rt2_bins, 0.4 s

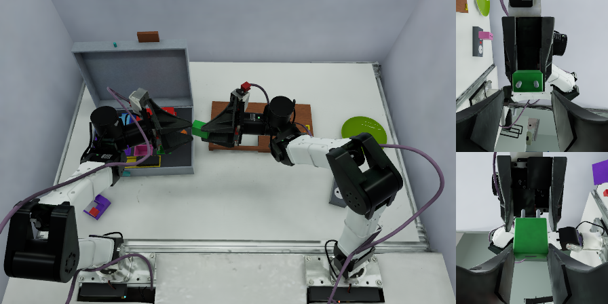R 285 63 276, 5 100 6, -5 6 -100, 36. L 286 114 279, 43 -90 -7, 5 -5 100, 56. Camera -166 6 976, 49 0 -87, 1 -100 0

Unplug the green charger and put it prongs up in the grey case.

0 128 128 128 128 128 128 187 132 121 127 128 128 128 92
